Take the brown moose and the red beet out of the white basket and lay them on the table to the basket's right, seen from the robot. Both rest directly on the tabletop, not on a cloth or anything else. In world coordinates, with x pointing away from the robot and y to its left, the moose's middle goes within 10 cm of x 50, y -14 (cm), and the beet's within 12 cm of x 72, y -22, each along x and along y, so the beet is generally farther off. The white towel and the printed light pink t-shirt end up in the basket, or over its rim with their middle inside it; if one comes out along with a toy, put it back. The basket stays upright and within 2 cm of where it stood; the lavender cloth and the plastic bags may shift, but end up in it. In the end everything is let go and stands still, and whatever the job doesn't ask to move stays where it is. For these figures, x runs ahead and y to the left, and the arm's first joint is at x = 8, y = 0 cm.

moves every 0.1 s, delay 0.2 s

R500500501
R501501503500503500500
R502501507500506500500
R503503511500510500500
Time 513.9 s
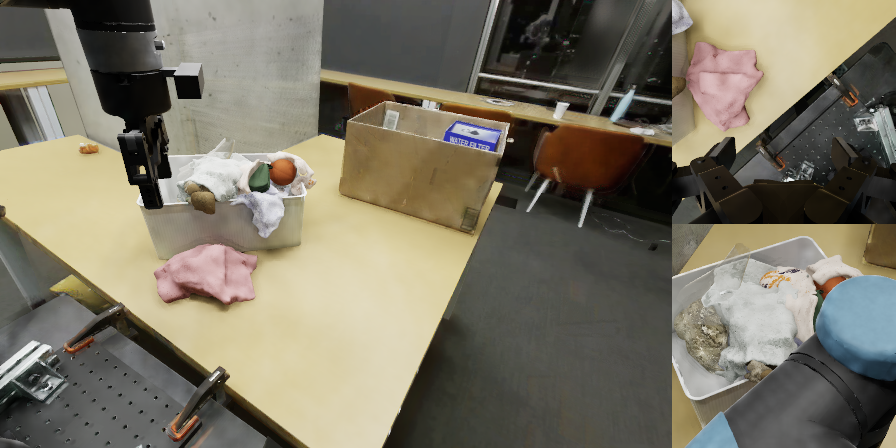C533 R445564355500600501528500404085

R504504517500514500500
R505505522500518500500
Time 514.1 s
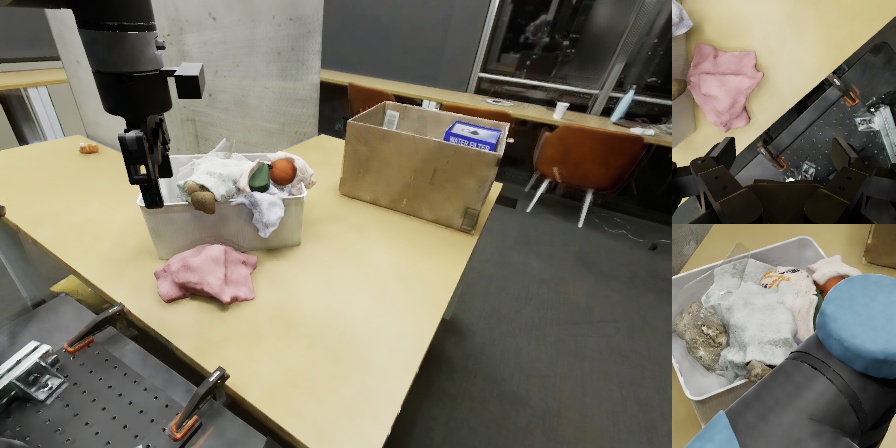C533 R445564355500600501526501403085

R505506527500521500500
R505508531500525501500
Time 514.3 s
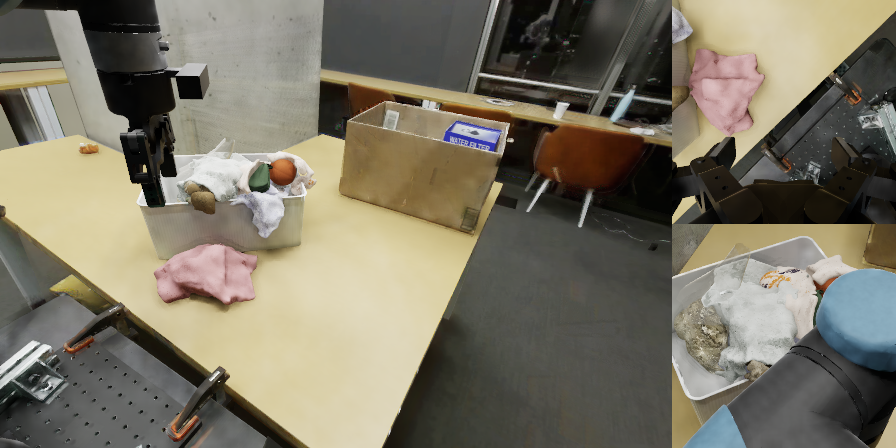C533 R446565357501600501520501402085

R505510535500527501500
R504511538500530501500
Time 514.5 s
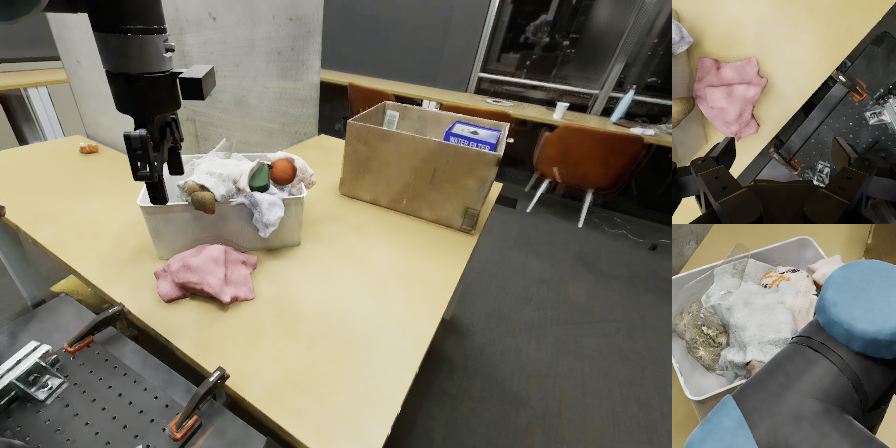C533 R447565360501600501512501401085

R503513542500532501500
R502515544500533500500
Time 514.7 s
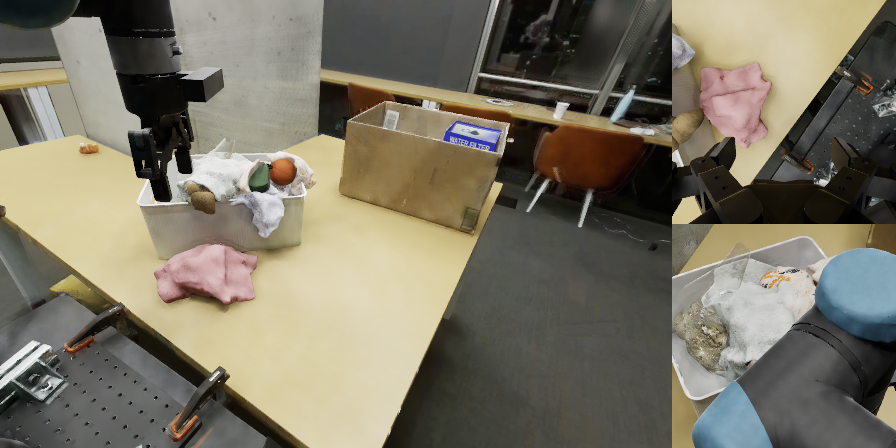C533 R447566364500600501501501400085

R500516546500534500500
R499518548500534500500
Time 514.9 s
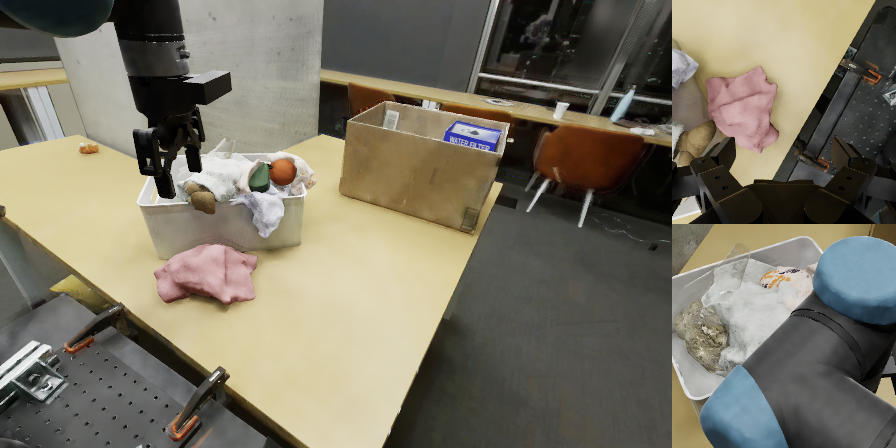C533 R448568369500600501488501401085

R497519548499534500500
R495520548499534501500
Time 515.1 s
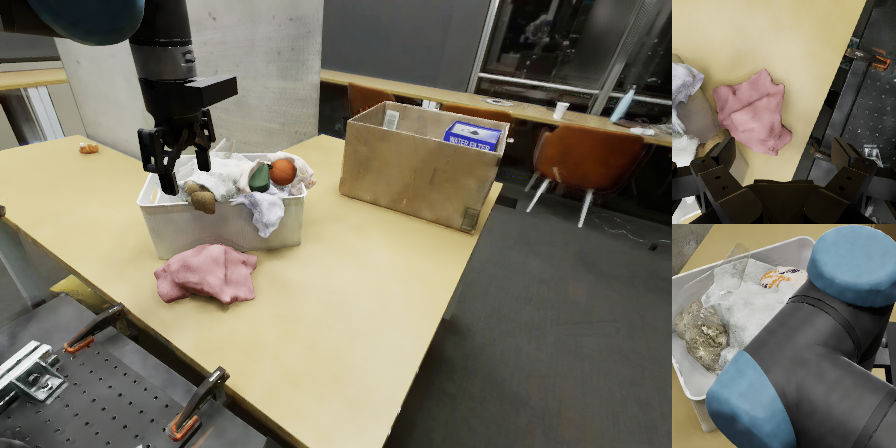C533 R448570374500600501474501403085

R493521546499533501500
R492521544500531501500
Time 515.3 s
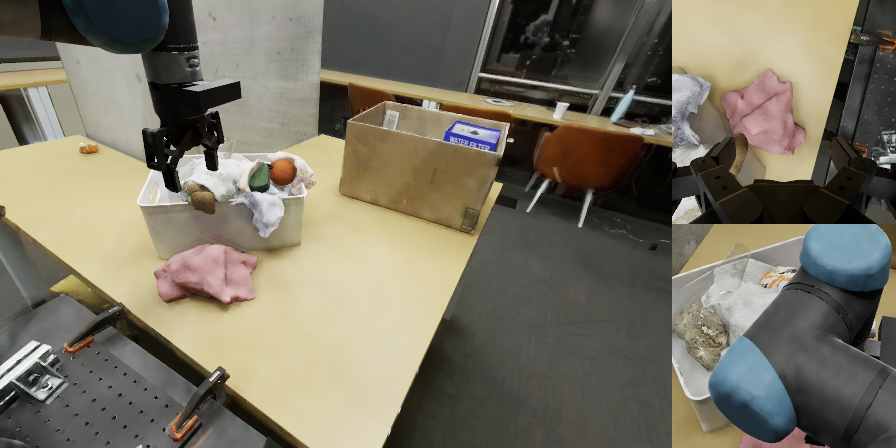C533 R448572380500600501461501408085

R491521541500529500500
R491520538500527500500
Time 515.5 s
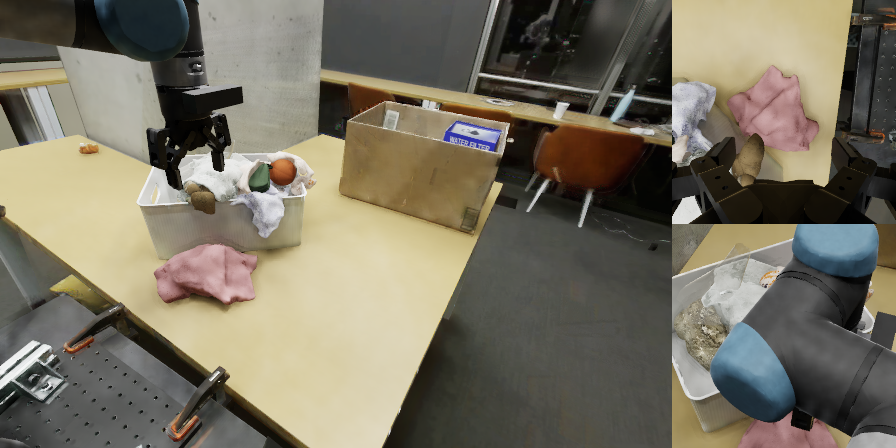C533 R447574386500600500448500415085

R491518534500524500500
R491516529500520500500
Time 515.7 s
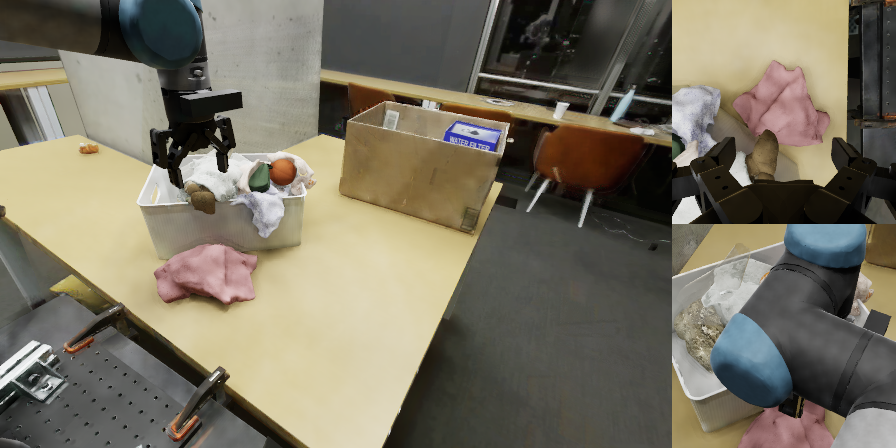C533 R446576391500600500438500422085

R492513523500516500500
R494510516500512500500
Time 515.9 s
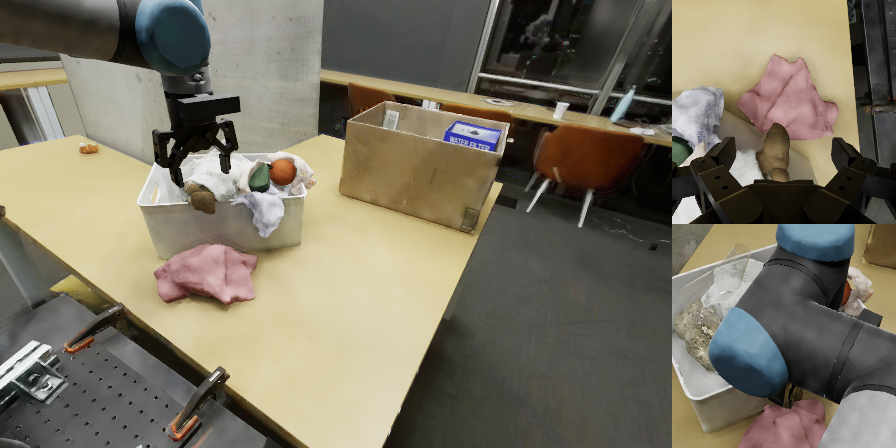C533 R445578395500600500430500429085

R496507510499507500500
R497505506499504500500
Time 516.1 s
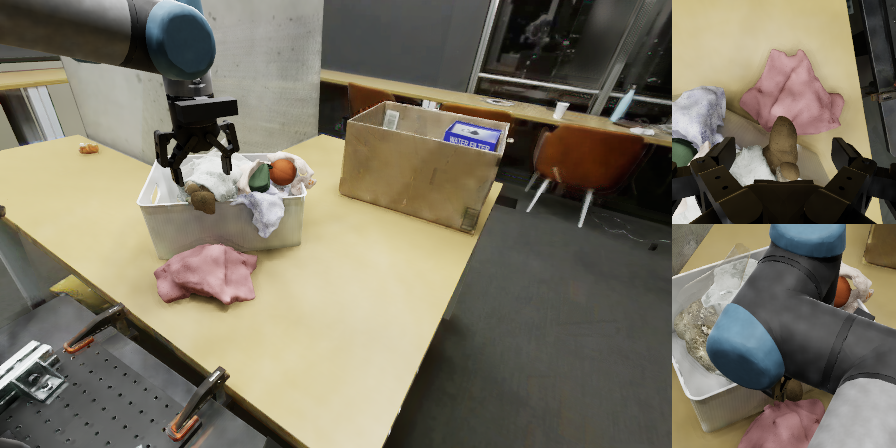C533 R444580398500600500425500434085

R498503503
R499502502
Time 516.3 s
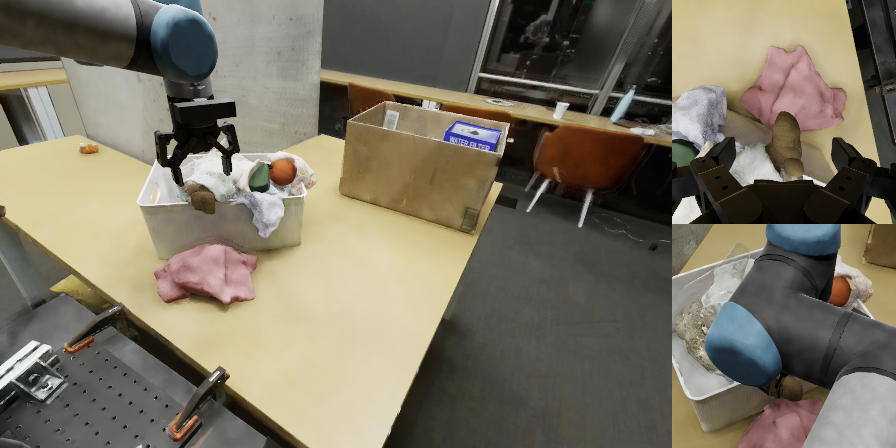C533 R444581399500600500423500437085

hold
hold
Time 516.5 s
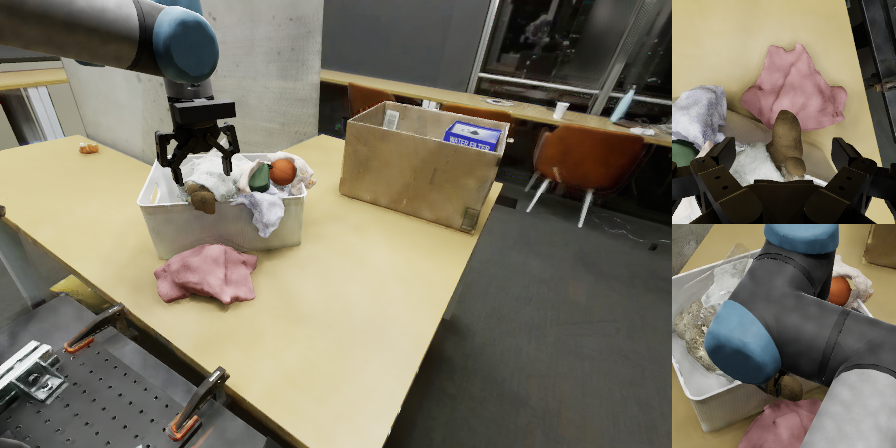C533 R443581400500600500422500437085

hold
hold
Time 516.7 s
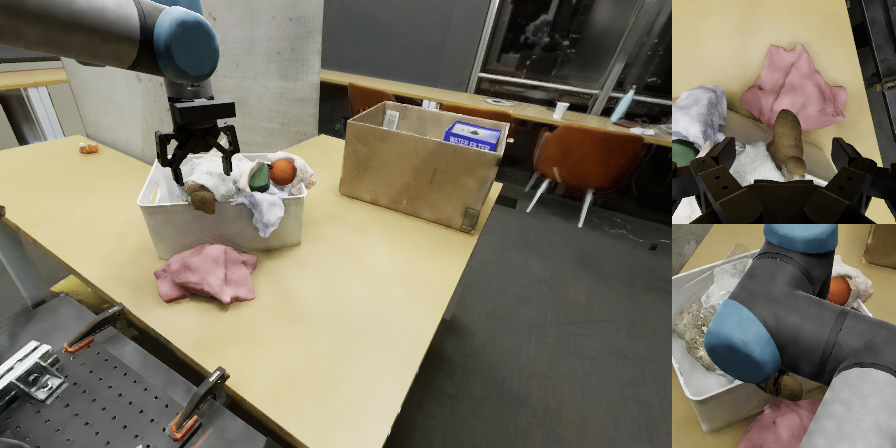C533 R443581400500600500422500438085

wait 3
R500506499500501500480
R499512500500501501480
R499518500500501501480
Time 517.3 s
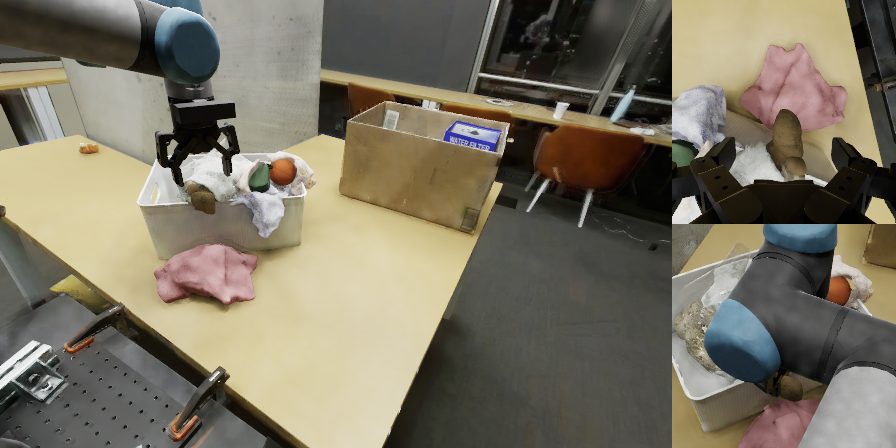C533 R443582400500600499422500438085

R499517500
R499519500500501500484
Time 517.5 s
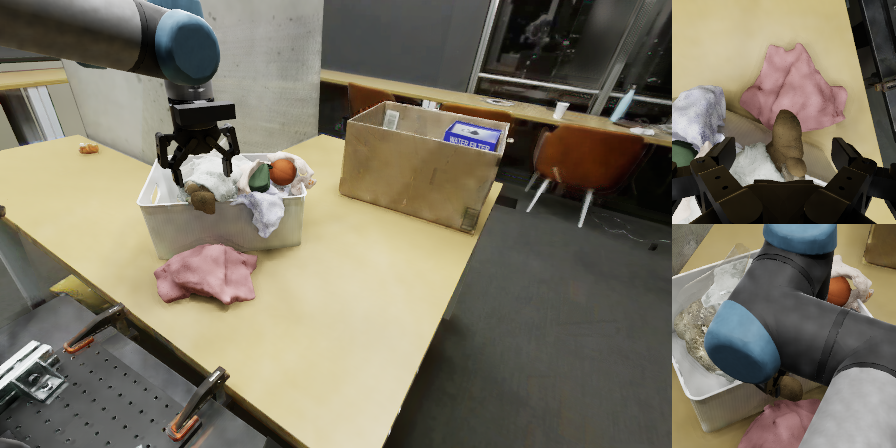C533 R443582400500600499422500438080

R499520500501501500494
R499523500501501500494
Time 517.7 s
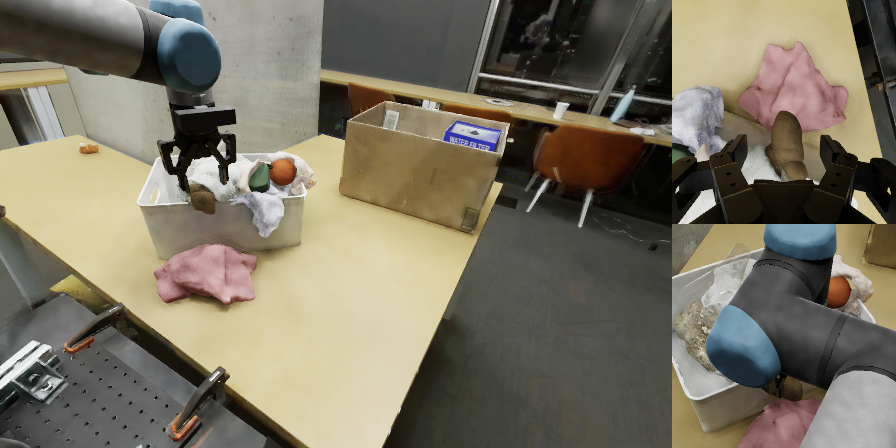C533 R443585400500600499421499438065

R499522500500501500494
R499523500
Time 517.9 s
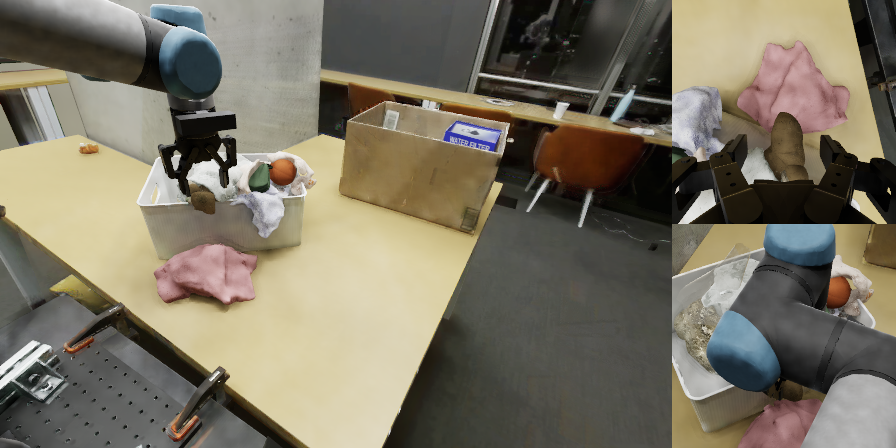C533 R443587400500600499421500438063

R499524500
R499522500
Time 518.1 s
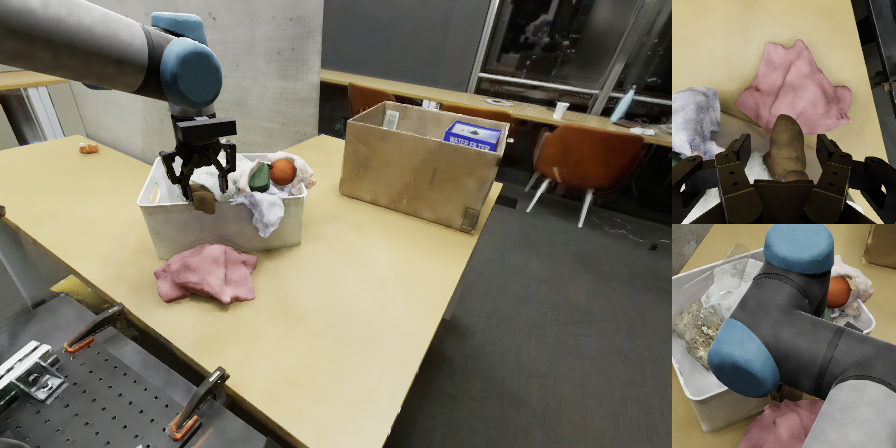C533 R443590400500600500421500439059

R500519500
R500516500
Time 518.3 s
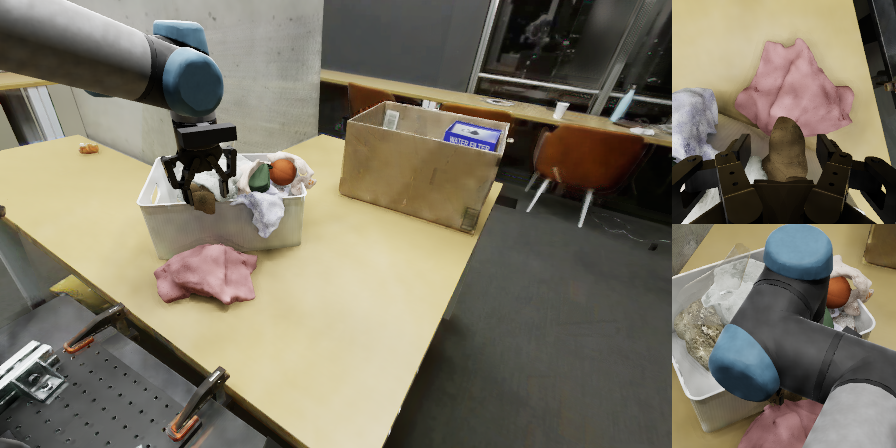C533 R443592400500600499421500439059

R500511499500500500460
R500508499500500500460
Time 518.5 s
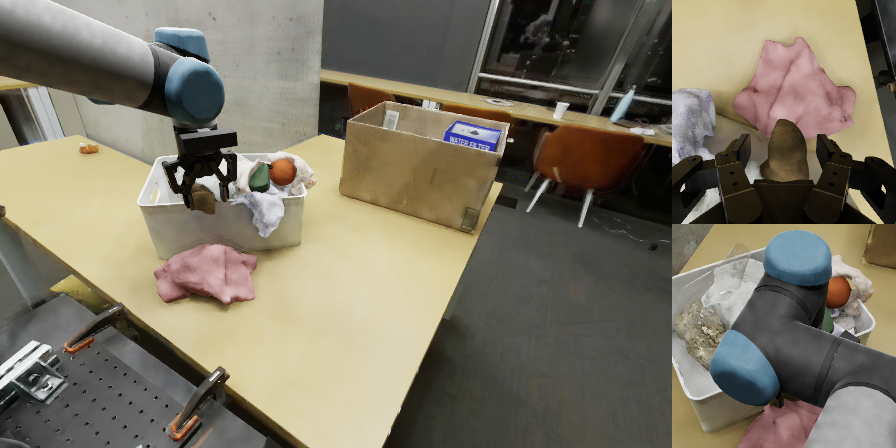C533 R443594400500600499421500439059

R500505499500500500460
R500503499
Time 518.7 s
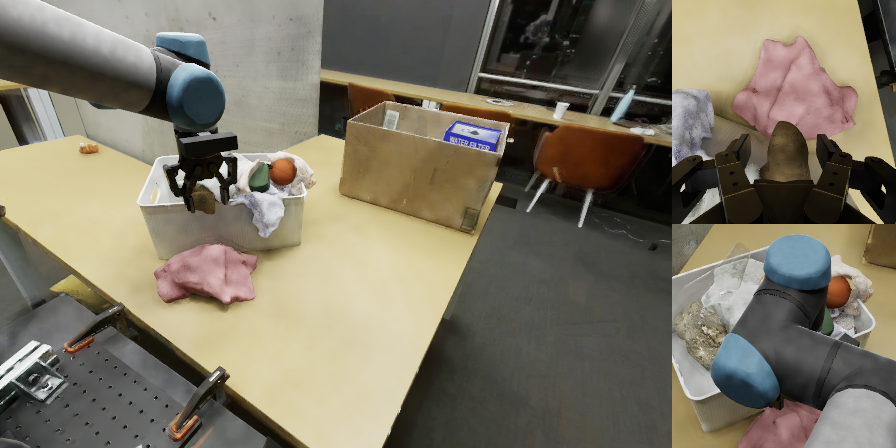C533 R443596400500600499421500439059

R500502500500500500460
R500502500500500500464
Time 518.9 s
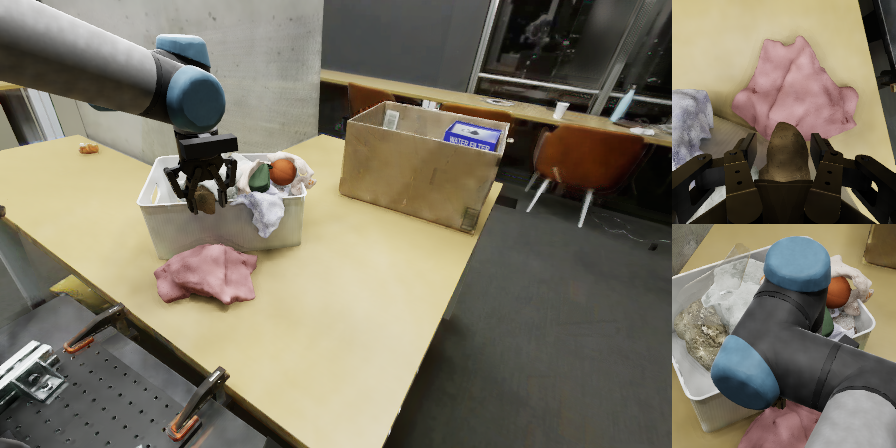C533 R443596400500600499421500439043

R500502500500500500465
R500501499500500500465
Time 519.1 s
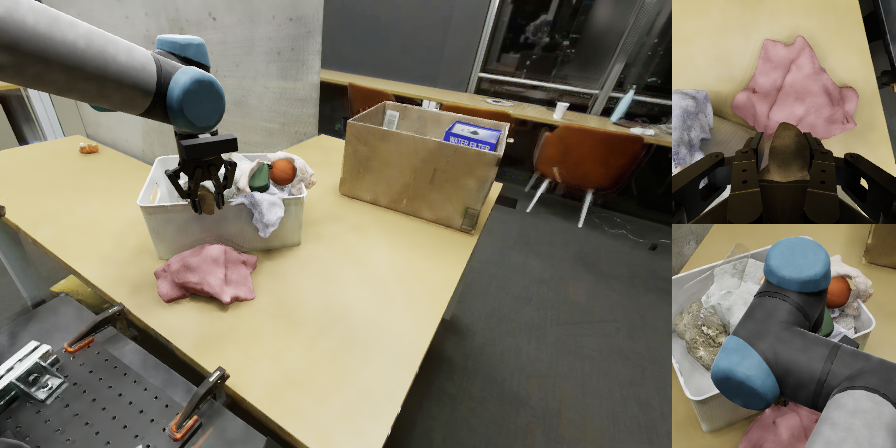C533 R443596400500600499421500439035

R500501499500500500465
hold
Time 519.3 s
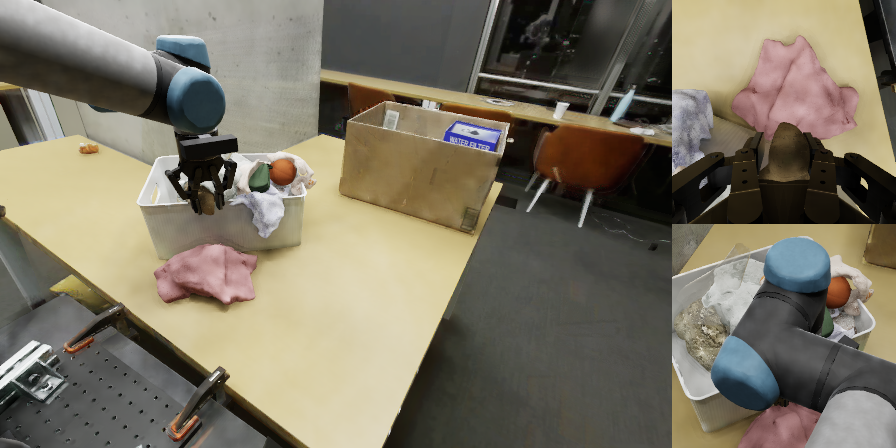C533 R443597400500600499421500439035

hold
hold
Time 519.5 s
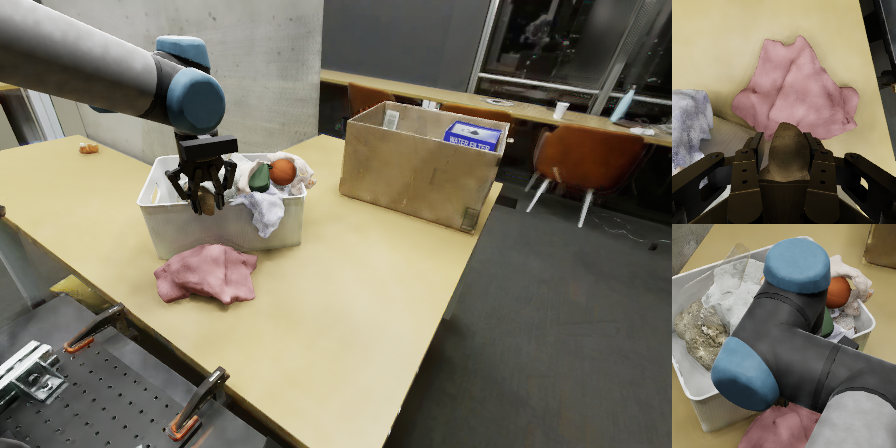C533 R443597400500600499421500439035

hold
R500493501498500499490
R499487502495500498490
R499482503492500497490
R499478504491500496490
R499476504490500496490
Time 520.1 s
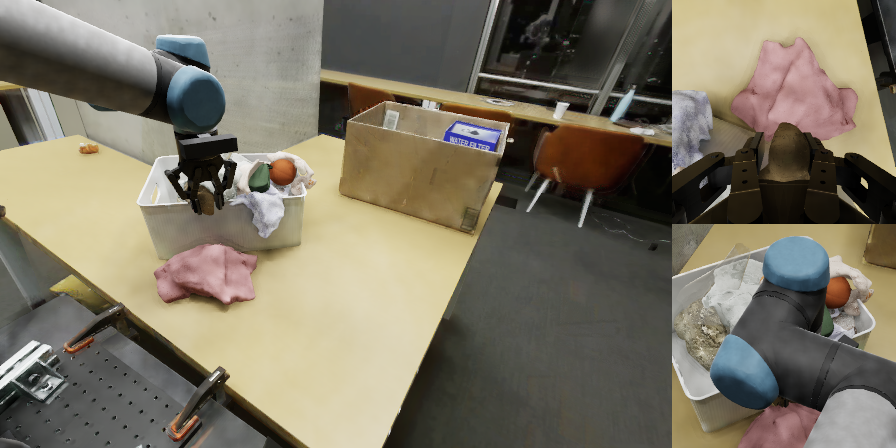C533 R443596400500600498421499439035

R500475505490500496490
R500474505490500495490
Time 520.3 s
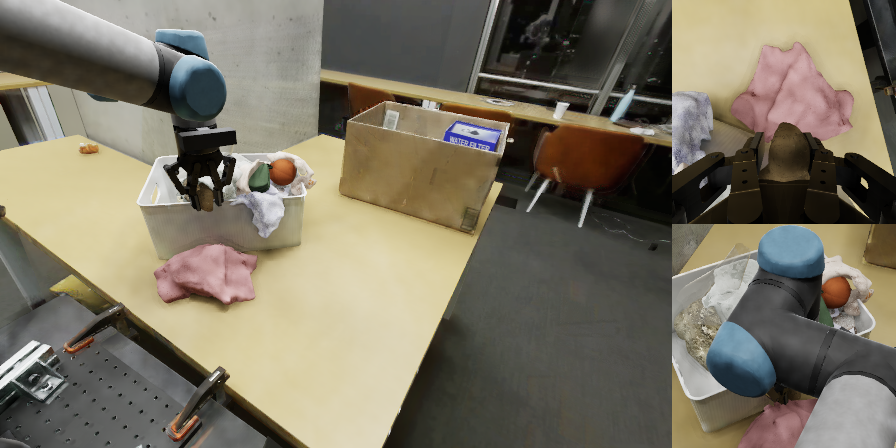C533 R443594400502600494421498439035

R500473505489500495490
R500473505489500495490
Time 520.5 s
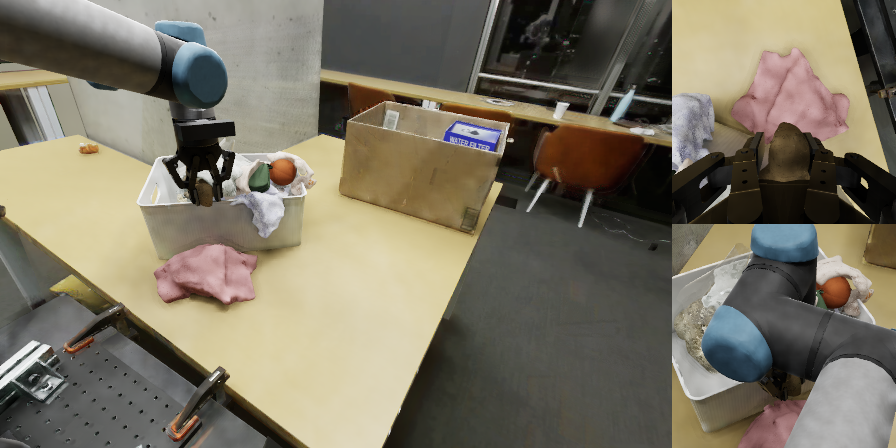C533 R443591401503599489421496439035

R499473505489500495490
R499477505491500496490
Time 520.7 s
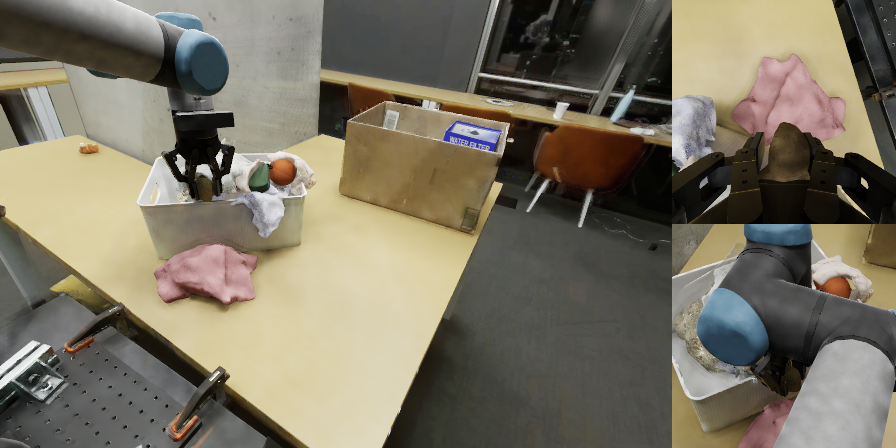C533 R443588401505599485421495439035

R499477505491500496490
R499477505490500495490
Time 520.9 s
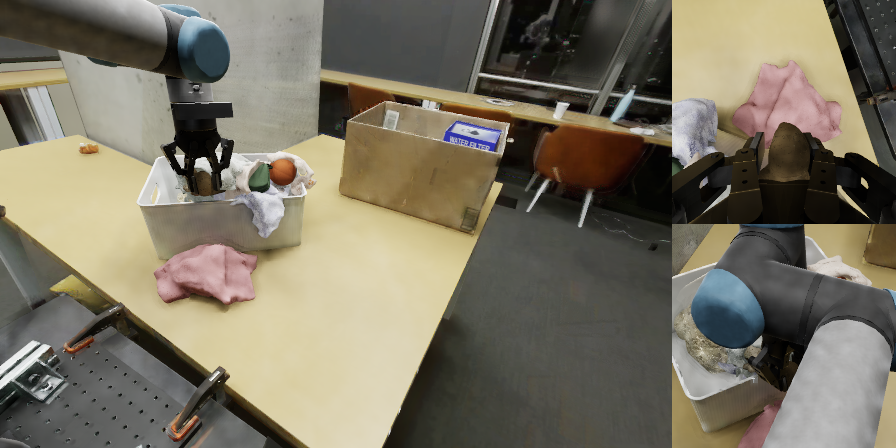C533 R442585401507598480421494440035

R500476505489500495490
R500475505488500495490
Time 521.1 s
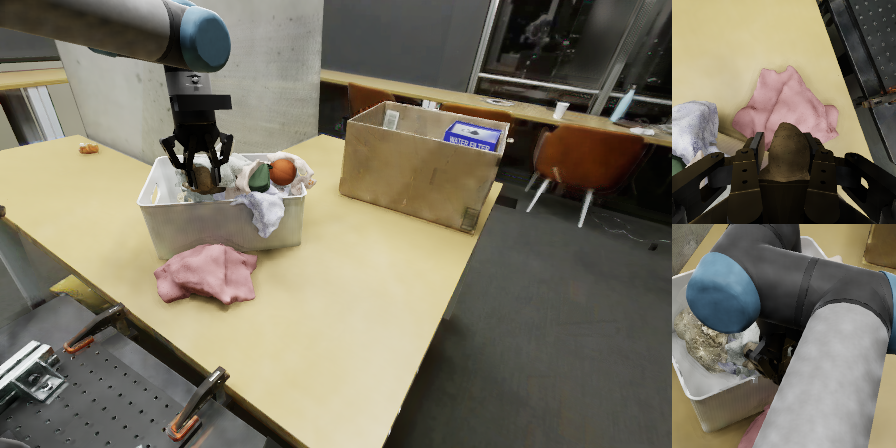C533 R442583402509597476420493440035

R500476505489499495490
R500476505489499495490
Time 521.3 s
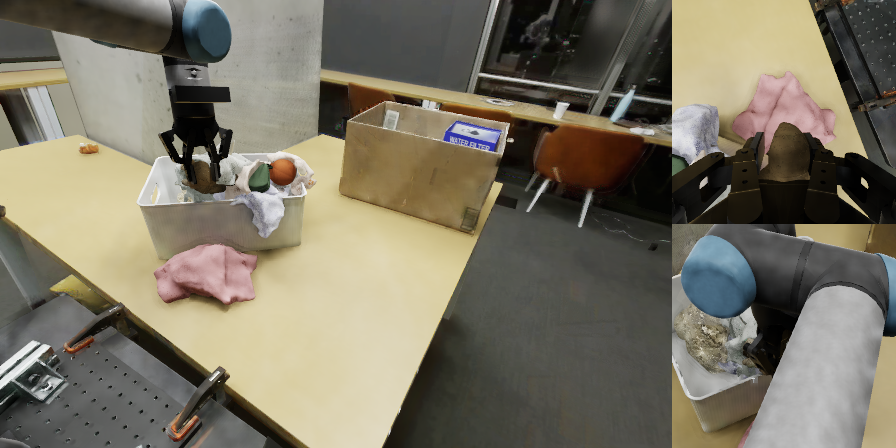C533 R442580402510595472420491440035

R499475505489499495490
R499474505488500494490
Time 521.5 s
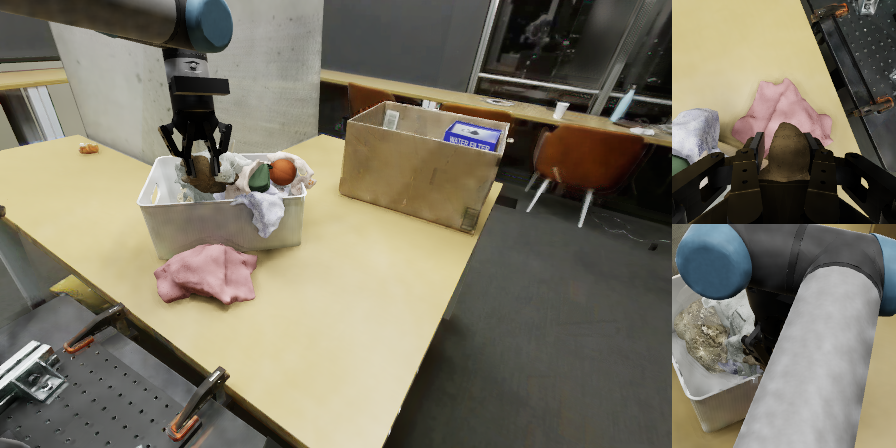C533 R442577402512594467420490441035

R499474505488500494490
R499476505489500495490
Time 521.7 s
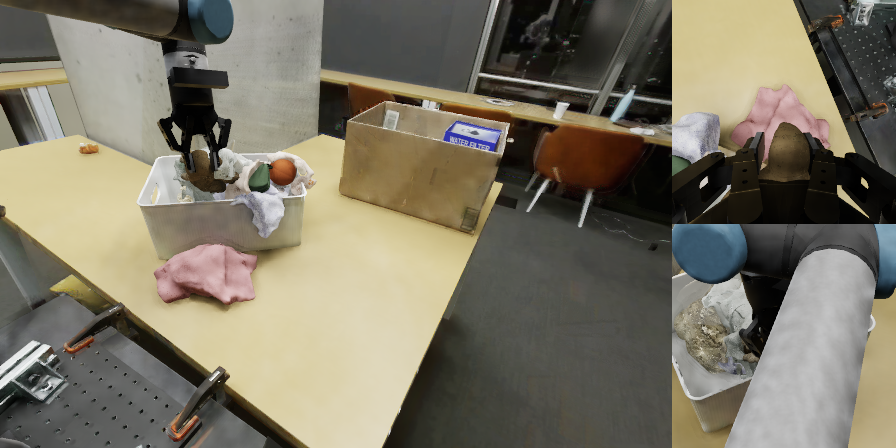C533 R442575403514592463420489441035

R499476505489500495490
R500476505489500495490
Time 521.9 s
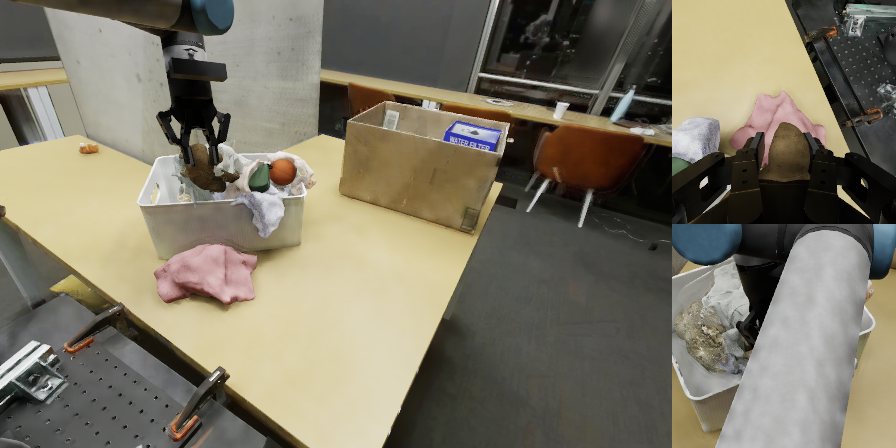C533 R442572403516589458420487441035

R500475505489500494490
R500474505488500494490
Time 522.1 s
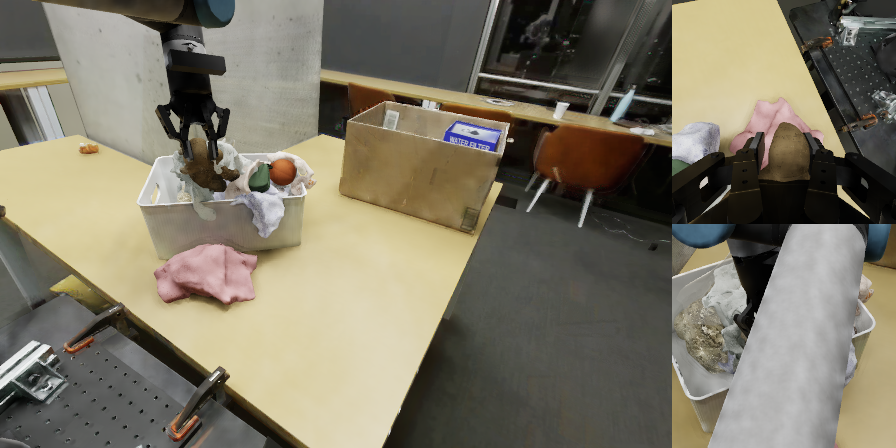C533 R442569404518587454420486442035

R499477505489500495490
R499477504489500495490
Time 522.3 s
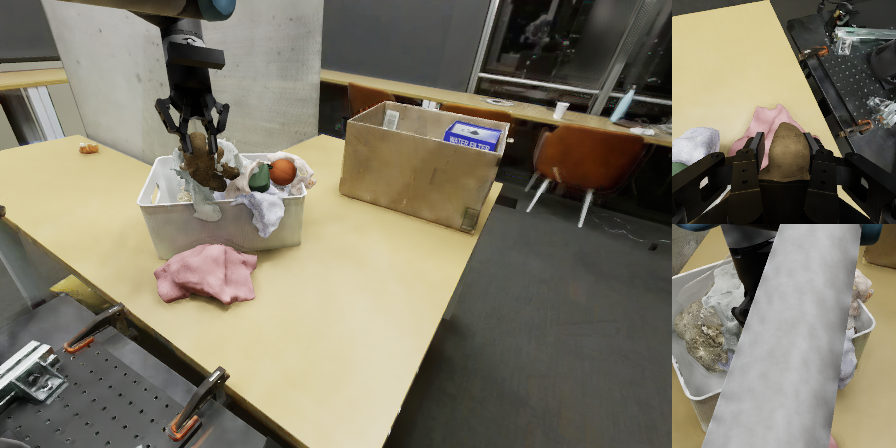C533 R442566404520584450419485443035

R499476503489500495490
R500475501488499494490
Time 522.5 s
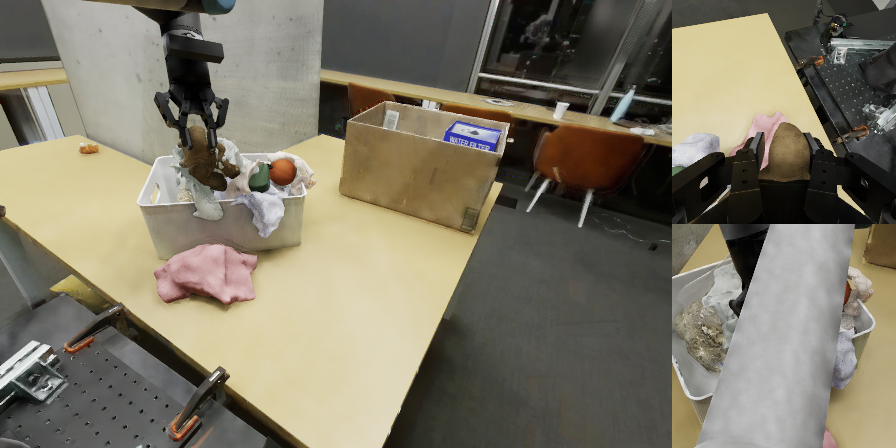C533 R442563404522581446419484444035

R500474501487499494490
R500477501489499495490
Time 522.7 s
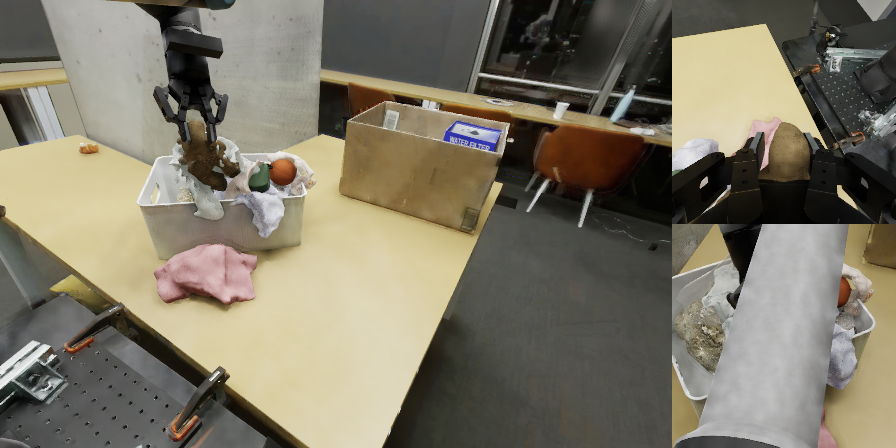C533 R442561404523578442419483444035

R501478498491500496490
R502479495492500496490
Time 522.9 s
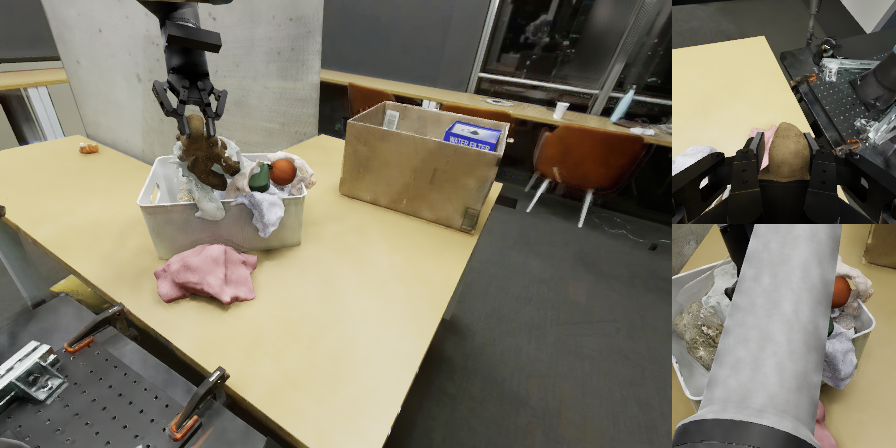C533 R442558404525574438418482445035

R503479492493500496490
R503478490494500496490
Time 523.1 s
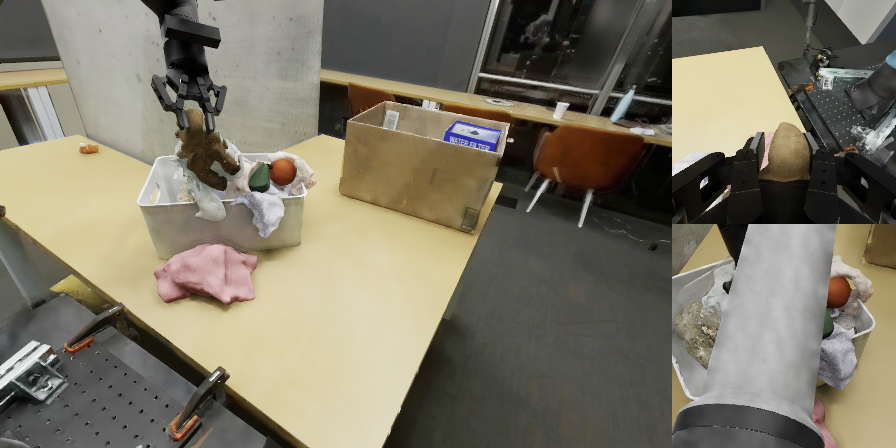C533 R442555404526571435418481446035

R503477489494500497490
R503477489494500497490
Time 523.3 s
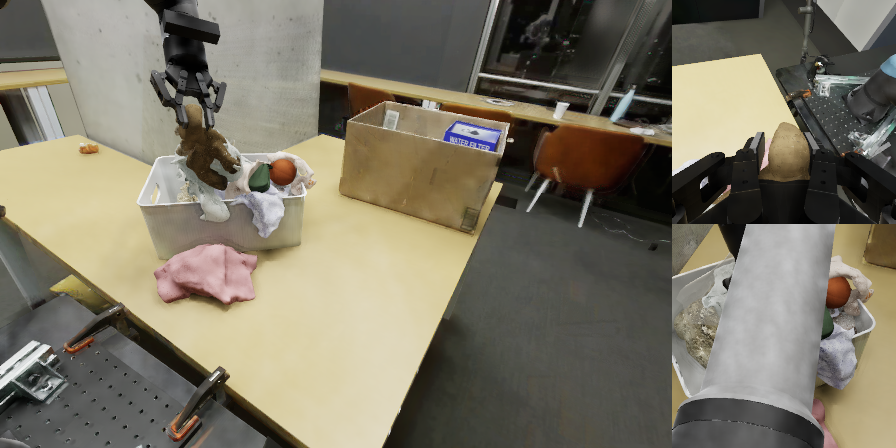C533 R443553403527569433418480447035

R503481491495500497490
R504482490494500497490
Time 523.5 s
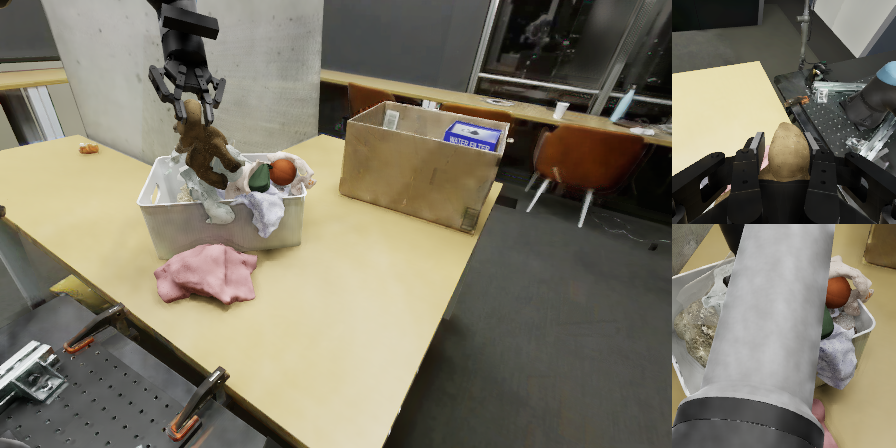C533 R443550402528567431418480447035

R506483488493500496490
R507483487492500496490
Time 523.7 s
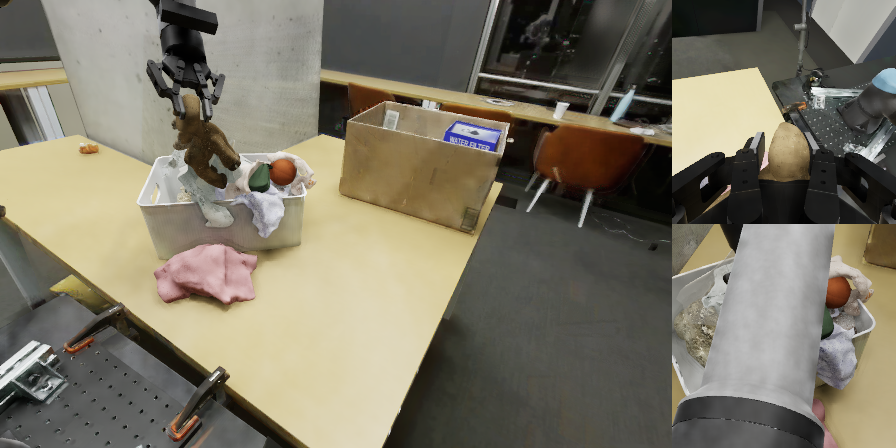C533 R443548400529564429417479448034

R508483485491500496490
R509482484491500496490
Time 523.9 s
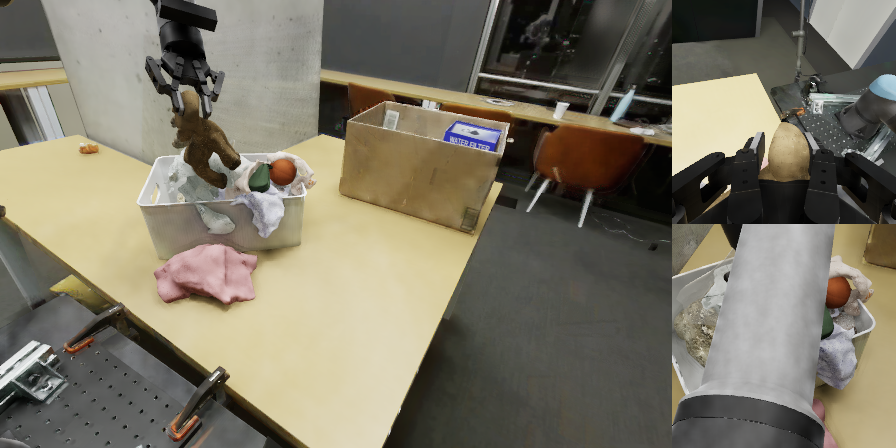C533 R444546399530562427417479448034

R508484486492500496490
R509484485491500496490
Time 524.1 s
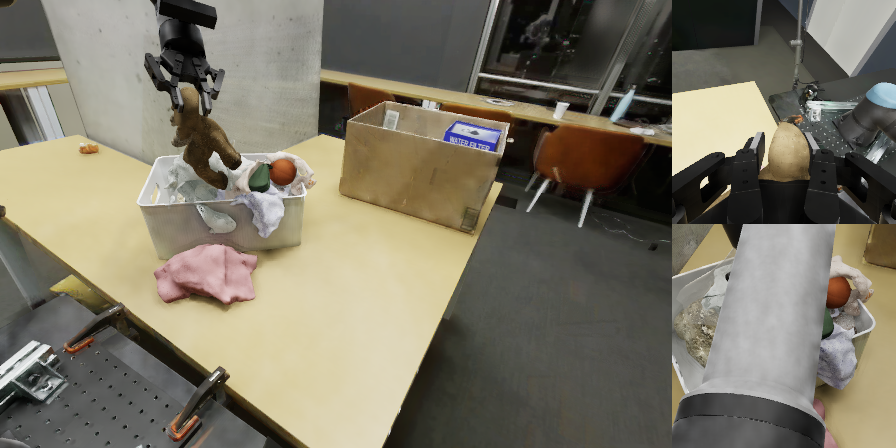C533 R445544397531559425417478449034

R510485485491500496490
R510485484490500495490
